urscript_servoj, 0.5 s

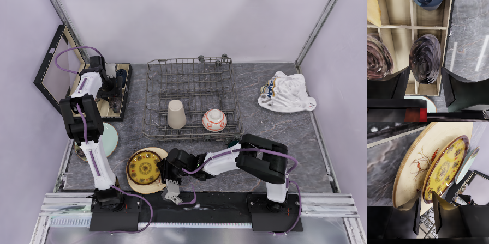R joints 71 109 50 16 -11 -103, 145 139 27, 3 74 -68, 1 68 74, 22. L joints 10 123 100 -43 4 9, 476 381 66, 41 0 -91, 0 -100 0, 63. Camera -171 9 950, 50 4 -87, 1 -100 -4
servoj([1.2392, 1.9035, 0.8675, 0.2712, -0.1892, -1.7916]) # right
rq_move(190) # right
servoj([0.1698, 2.1506, 1.7468, -0.7471, 0.0631, 0.1597]) # left
rq_move(66) # left

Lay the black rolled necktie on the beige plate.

servoj([1.2420, 1.9056, 0.8742, 0.2431, -0.1923, -1.7869]) # right
servoj([0.1683, 2.1765, 1.7471, -0.7343, 0.0684, 0.1708]) # left
rq_move(69) # left
